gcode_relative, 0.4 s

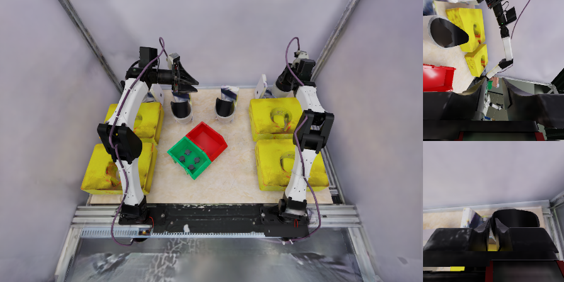R 670 -374 161, 92 13 -38, 3 -97 -26, 12. L 450 62 324, 15 -96 -25, -4 -26 96, 36. Camera -111 -23 857, 49 3 -87, 0 -100 -3

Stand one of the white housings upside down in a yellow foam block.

T1 G91 G1 X-25.8 Y17.4 Z102.8 A3.3 B-6.3 C-2.3 S0.0
T2 G91 G1 X0.0 Y0.0 Z0.0 A0.0 B0.0 C0.0 S35.5
